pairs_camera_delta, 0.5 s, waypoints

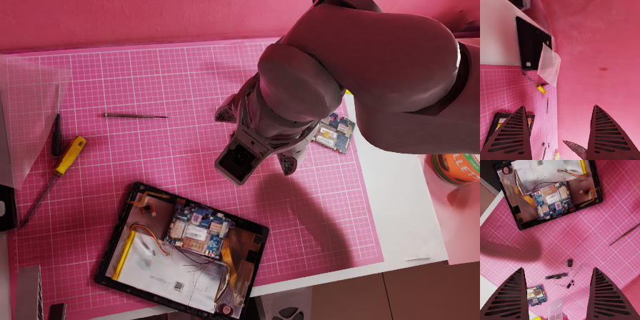R 22 -27 660, -11 15 98, -79 -62 1, 119. L -224 156 505, -20 -82 54, 12 -57 -81, 119. Camera 739, 18 -23 -96

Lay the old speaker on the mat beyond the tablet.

R: position x=+1 y=+0 z=-2 rotation rx=-0.2 ry=+0.0 rz=+0.4 grip=+1
